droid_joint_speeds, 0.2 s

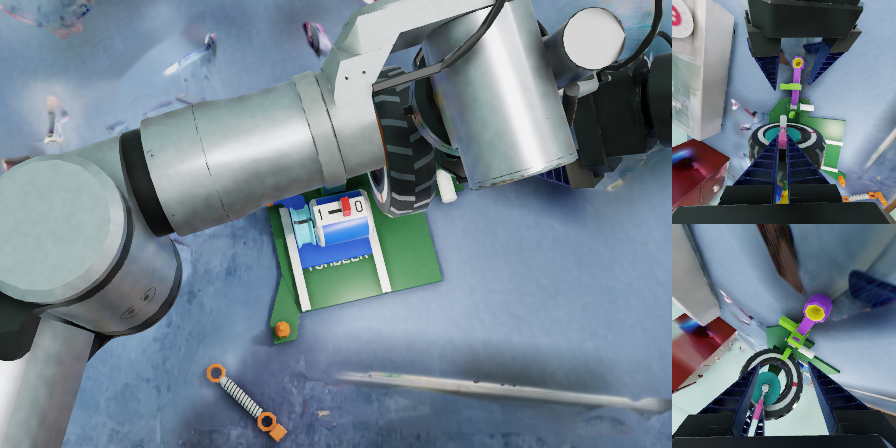R joints 106 -155 -95 -56 -159 63 -55, 471 -204 87, 17 71 -68, -78 -33 -53, 72. L joints -104 12 -65 -60 72 86 93, 450 -126 166, 31 -11 -94, -93 -25 -28, 13. Camera 155 -2 858, 27 -3 -96, -1 -100 3

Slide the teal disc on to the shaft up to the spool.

[-0.01, 0.00, 0.02, 0.00, -0.02, 0.00, -0.01, 0.30, 0.05, -0.06, 0.10, 0.06, -0.11, 0.05, 0.05, 1.00]
